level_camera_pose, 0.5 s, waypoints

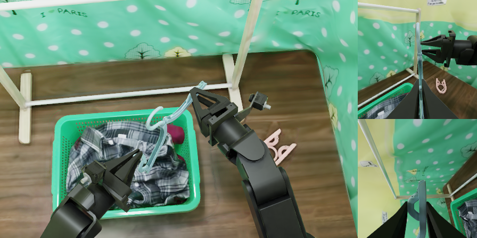R 35 810 395, -60 9 79, 8 100 -6, 27. L -80 801 265, 62 6 78, 78 -8 -62, 4. Camera 1156, 0 92 39, 100 0 0
R509702349440509579508600494027 L480700316562506578578492438004

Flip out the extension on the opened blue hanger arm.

R509703349440509579508600494000 L474704308562506578578492438001
